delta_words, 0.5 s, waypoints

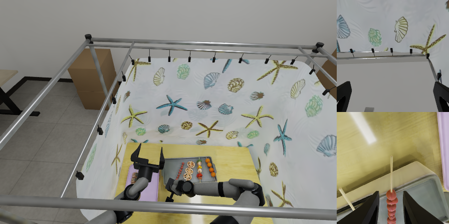R 56 1094 389, -4 97 25, -91 -14 39, 26. L -62 634 393, 14 -13 98, -99 -10 13, 89. Camera 1212, 1 72 69, 100 -2 0

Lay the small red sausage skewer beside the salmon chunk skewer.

R right 3 down 43 away 12 ccw 1 close 10 L right 0 tipaway 0
